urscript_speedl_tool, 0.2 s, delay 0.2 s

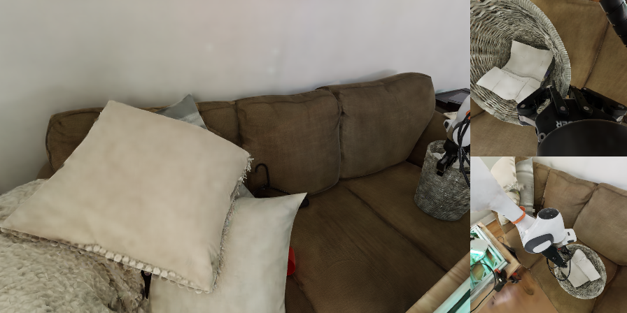R 877 607 854, 18 98 12, -82 22 -53, 27. Camera 853, 3 57 82, 100 -6 0

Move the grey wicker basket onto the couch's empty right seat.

speedl(in_tool([0.001, 0.001, -0.034, 0.00, 0.00, -0.02]), a=5)
rq_move(68)
